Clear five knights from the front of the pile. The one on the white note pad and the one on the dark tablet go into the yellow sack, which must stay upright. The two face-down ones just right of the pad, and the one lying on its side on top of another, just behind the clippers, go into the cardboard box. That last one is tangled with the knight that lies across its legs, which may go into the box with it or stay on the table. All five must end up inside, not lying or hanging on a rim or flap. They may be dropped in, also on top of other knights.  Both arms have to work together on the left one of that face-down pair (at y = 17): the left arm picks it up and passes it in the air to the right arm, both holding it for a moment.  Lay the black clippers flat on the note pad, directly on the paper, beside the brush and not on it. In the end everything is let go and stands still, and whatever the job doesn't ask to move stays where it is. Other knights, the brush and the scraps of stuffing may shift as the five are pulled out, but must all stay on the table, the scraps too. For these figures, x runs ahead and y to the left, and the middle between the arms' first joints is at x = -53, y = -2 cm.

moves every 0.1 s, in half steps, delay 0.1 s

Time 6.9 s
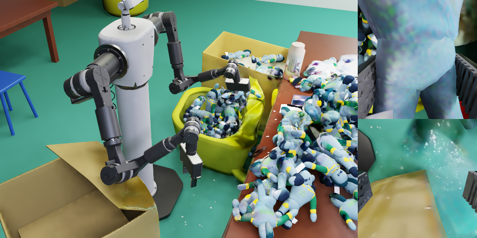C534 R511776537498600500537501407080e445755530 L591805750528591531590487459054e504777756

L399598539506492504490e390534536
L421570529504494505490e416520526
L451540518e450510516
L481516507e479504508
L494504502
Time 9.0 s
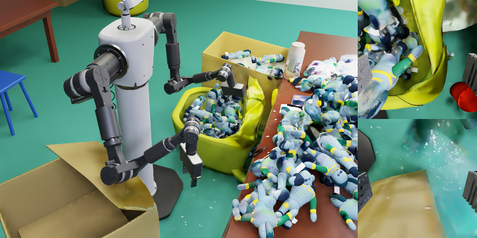C534 R511776537498600500537501407080e445755530 L594802740531593519580486442080e506778759

L572428446495522498500
L571430449494518496500
L569430449494516494500e575456490
L569432449497514492500e573454490
L570430451499514492500
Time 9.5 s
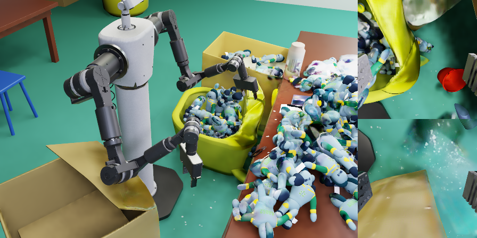C534 R511776537498600500537501407080e445755530 L611785727536593509569481430080e525767754

L570430447499514492500
L568430448498510490500
L568430448500508489500
L568430448500508489500e558440485
L567428446500508487500e555438486
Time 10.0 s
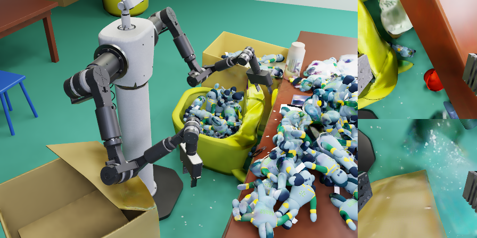C534 R511776537498600500537501407080e445755530 L629768712544590504560475424080e539753748

L570428451503506484500
L567430450503504486500
L564430449502504487500
L566428446501504485500
L566430446502504487500e541424483
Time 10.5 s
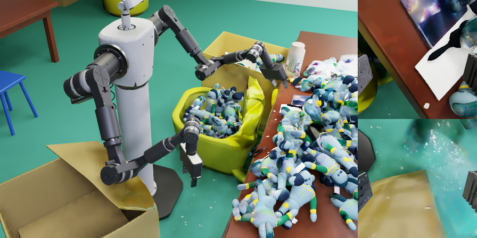C534 R511776537498600500537501407080e445755530 L647751700555583504553469421080e550739743

L538458469502502493500e528450494
L511480496
hold
hold
hold
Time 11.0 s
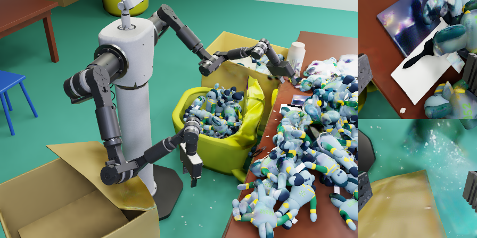C534 R511776537498600500537501407080e447754530 L652745695558581503550467420080e554731741

R512498504501496497500e506496500
R547490519501488491500e524486502
R593478540503478484500e549470506
R633464562502468476500e569452509
R662446582502462470500e584434510
R672430597499458468500e594418513
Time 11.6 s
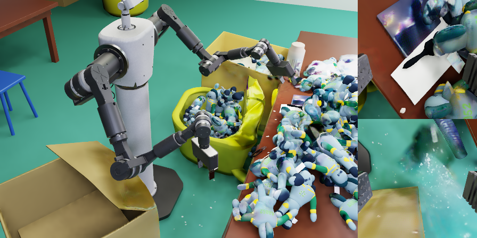C534 R538769550515599504556494417080e458745531 L652745695558581503550467420080e554731741

R679416607494454466500e597400516
R673408612489454464500e592390518
R660400606486458462500e584382520
R648396595483462464500e574374522
R629400579479470467500e561378522
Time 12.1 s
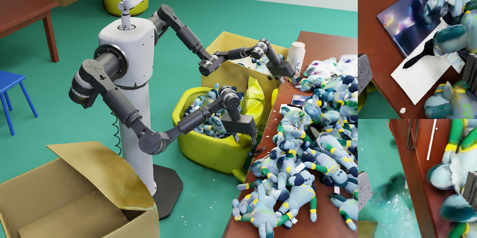C534 R582747577545589507577465447080e479719536 L652745695558581503550467420080e554731741

R609404560478474470500e549384523
R585416541482480473500e533404520
R561432522484488480500e523426515
R534460511490494489500e512454510
R513482506496496495500e506480504
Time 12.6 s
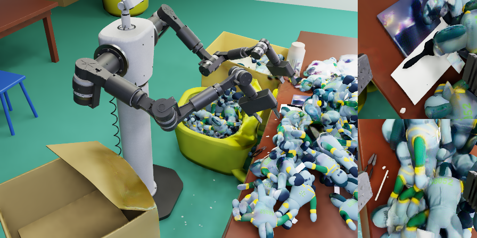C534 R602728588562579503575443466080e488698540 L652745695558581503550467420080e554731741

R503496501
hold
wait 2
R511510500e505504509
R539542501502502499500e512516528
R561580503e520530548
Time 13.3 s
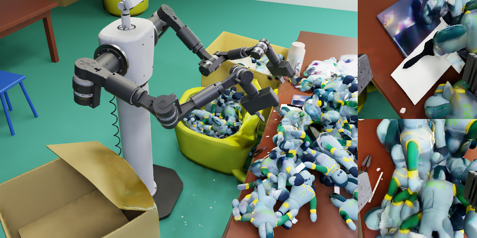C534 R607730588563577503574441466080e490697543 L652745695558581503550467420080e554731741

R563608505e523538562
R549608506499502504500e519534557
R526576508e513522542
R507532508e504510518
R500510500
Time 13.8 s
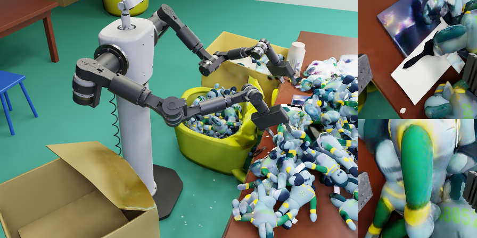C534 R617751588562579502575443466080e493703553 L652745695558581503550467420080e554731741

hold
hold
hold
R500500500500500500460
R500500500500500500460
R501500502500500500460
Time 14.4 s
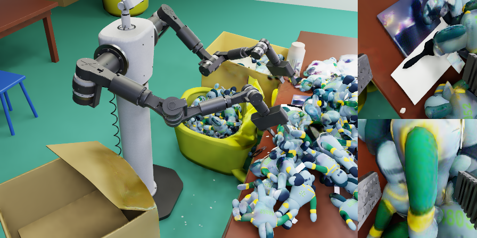C534 R617752588562579502574443466045e493704554 L652745695558581503550467420080e554731741

R501498502500500500460
R500500500500500500467
R500500500500500500483
R500500500500500500485
R500500500500500500485
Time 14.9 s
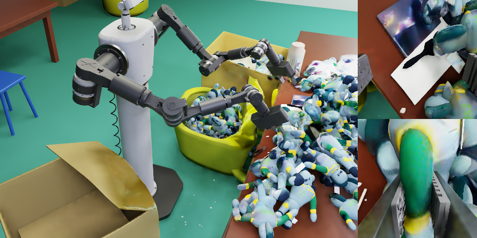C534 R618752588562579502575443466016e493703554 L652745695558581503550467420080e554731741

R500500500500500500485
R499480498
R498462494
R501454491
R501452491
R502448493
R502448493
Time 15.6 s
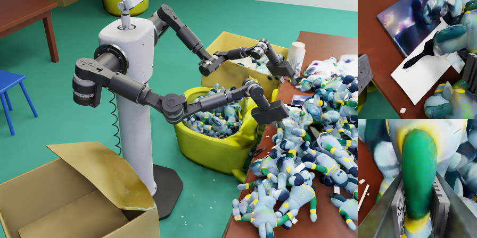C534 R616743588560580503575444465016e494699553 L652745695558581503550467420080e554731741

R501448496
R501448497
R500448506
R497448514
R497450520
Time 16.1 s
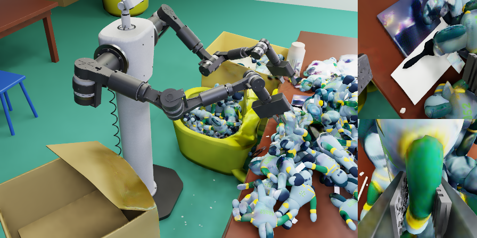C534 R615734584559581501575445464018e494694552 L652745695558581503550467420080e554731741

R500500500500500500490
R500500500
R499502498500500500486
R501502497500500500486
R501502497498500501486
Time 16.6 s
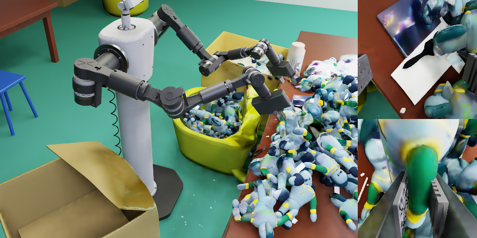C534 R615731586560580501575444464015e494692552 L652745695558581503550467420080e554731741

hold
hold
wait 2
R498494505
R497486510
R497484510
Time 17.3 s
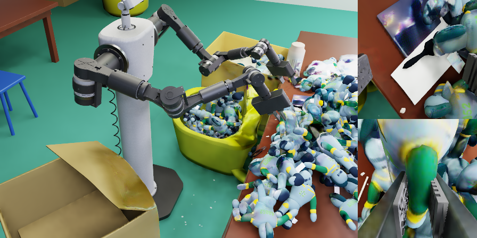C534 R615730586559580500575445464015e495692552 L652745695558581503550467420080e554731741

R496482512
R496482512
R496482512
R496482512
R498482511
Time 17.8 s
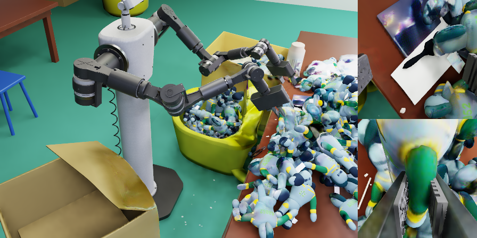C534 R614726589560580500575445464015e495690553 L652745695558581503550467420080e554731741

R498482513
R496482512
R496482512
R496482512
R496484512
